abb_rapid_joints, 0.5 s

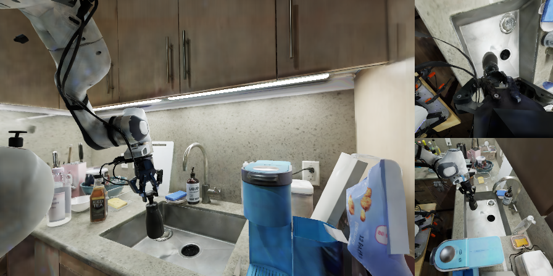R joints 62 7 -42 -131 -6 141 134, 520 167 155, 12 -11 -99, 94 -31 14, 45. Camera 7 -300 388, 92 39 -1, 39 -92 -2
MoveAbsJ [62.0,6.6,-42.0,-130.7,-5.7,140.6,134.3], vmax, fine, tool0;
g_MoveTo 44.5;

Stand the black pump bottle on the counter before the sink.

MoveAbsJ [60.8,-18.5,-41.2,-145.6,-22.5,129.8,127.2], vmax, fine, tool0;
g_MoveTo 4.3;
